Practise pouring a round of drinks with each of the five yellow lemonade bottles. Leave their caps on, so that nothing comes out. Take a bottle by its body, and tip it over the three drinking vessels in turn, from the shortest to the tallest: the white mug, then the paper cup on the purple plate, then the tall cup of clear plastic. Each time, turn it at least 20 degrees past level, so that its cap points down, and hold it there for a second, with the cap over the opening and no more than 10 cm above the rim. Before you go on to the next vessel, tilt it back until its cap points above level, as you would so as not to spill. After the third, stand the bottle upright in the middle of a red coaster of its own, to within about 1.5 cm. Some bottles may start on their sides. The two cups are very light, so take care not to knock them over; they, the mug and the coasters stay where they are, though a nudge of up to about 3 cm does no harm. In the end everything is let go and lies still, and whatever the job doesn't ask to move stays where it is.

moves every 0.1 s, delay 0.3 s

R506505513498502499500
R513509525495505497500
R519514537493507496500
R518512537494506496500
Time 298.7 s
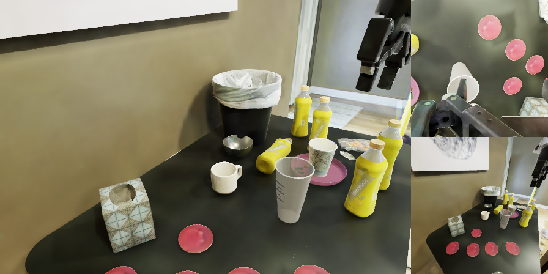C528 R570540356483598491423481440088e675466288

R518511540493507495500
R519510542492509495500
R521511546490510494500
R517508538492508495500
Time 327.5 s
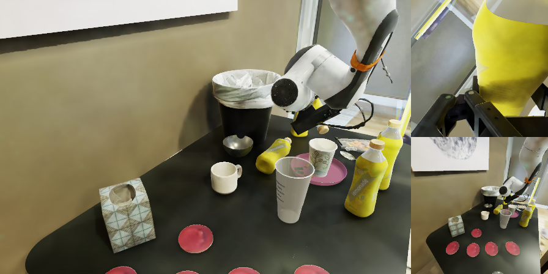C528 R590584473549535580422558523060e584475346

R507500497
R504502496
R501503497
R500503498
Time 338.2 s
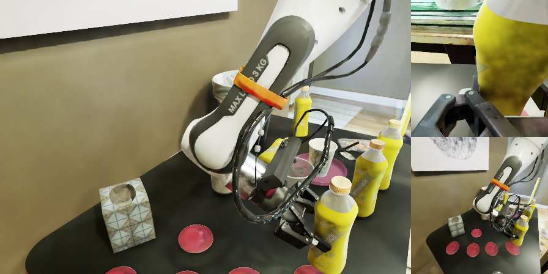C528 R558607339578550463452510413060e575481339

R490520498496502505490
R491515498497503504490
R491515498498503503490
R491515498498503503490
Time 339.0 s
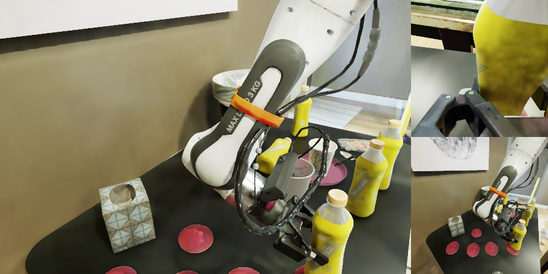C528 R557616339578551462455502411060e572486341

R492510498499504503490
R492508498499504503490
R491507498499504503490
R493506498499503503490
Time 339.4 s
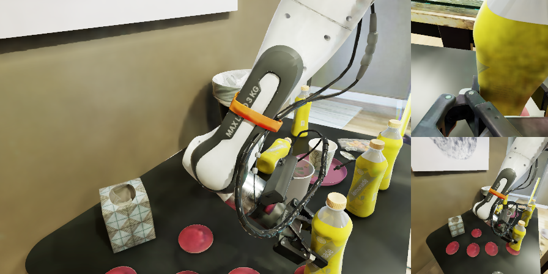C528 R557617339578550462455502411060e572487341

R495504499499502502490
R498502499
hold
hold
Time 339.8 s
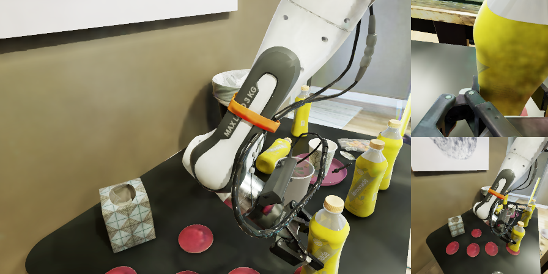C528 R555619338575552460453501412060e571488341

hold
hold
R500500500500500500527
R500499500500500500527
R499499501500500500527
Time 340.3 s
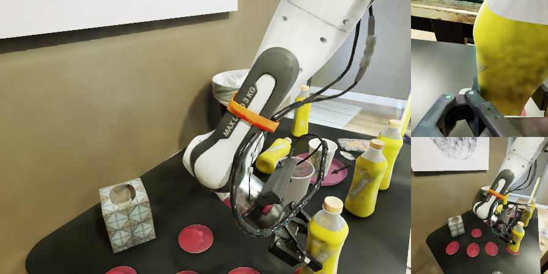C528 R555619338575552459452500412060e571488342

R499498501500500500520
R486481508500500500512
R475463515
R469449521
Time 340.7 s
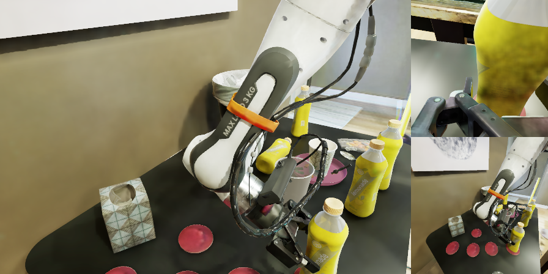C528 R555619338575552459452500412080e571488342

R470442525500501499500
R488439531501506496500
R505440536503510494500
R526443541504515492500
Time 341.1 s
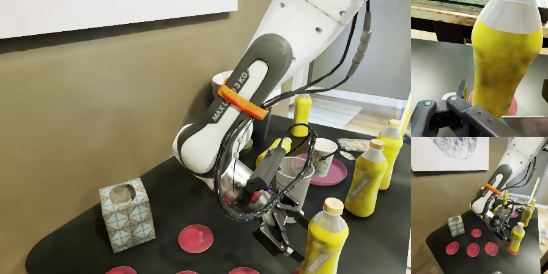C528 R548611341574553458452498412087e572487342

R540445542504519491500
R545453536504519492500
R545461528504519493500
R544467520504517493500
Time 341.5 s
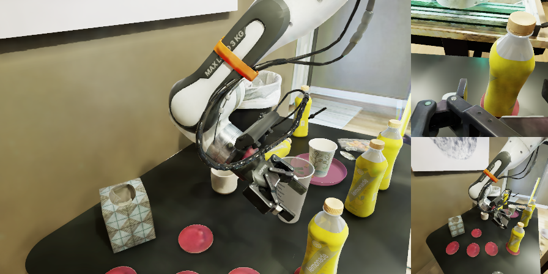C528 R547595352572550452444501417087e577483345

R533475510504513494500
R533477509504512494500
R534478510504513494500
R538476514504515494500
